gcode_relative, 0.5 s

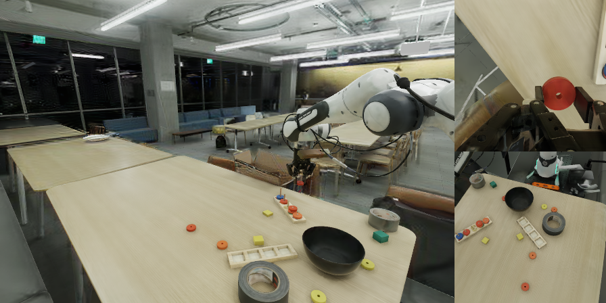R 644 -380 87, 0 0 -100, 58 81 0, 36. Camera 189 554 508, 69 -68 -26, -71 -71 -1

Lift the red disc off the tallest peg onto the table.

G91 G1 X0.7 Y-1.2 Z-41.0 A-0.2 B-0.1 C0.1 S19.6
